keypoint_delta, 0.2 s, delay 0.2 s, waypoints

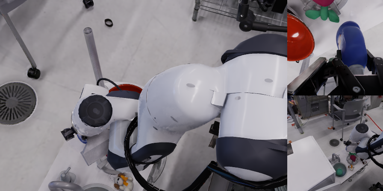R -178 1054 466, -23 92 31, -82 -1 -57, 42. Camera 1212, 0 88 47, 100 0 0

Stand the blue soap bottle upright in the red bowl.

R548460540472499478536501522
